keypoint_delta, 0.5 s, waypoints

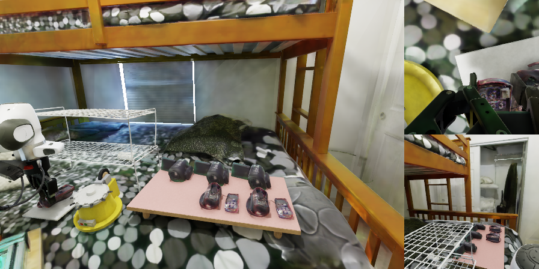R -562 423 619, 4 100 2, -89 3 45, 44. Camera 509, -1 30 95, 100 2 0

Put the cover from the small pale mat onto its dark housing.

R497499504464502519536499482
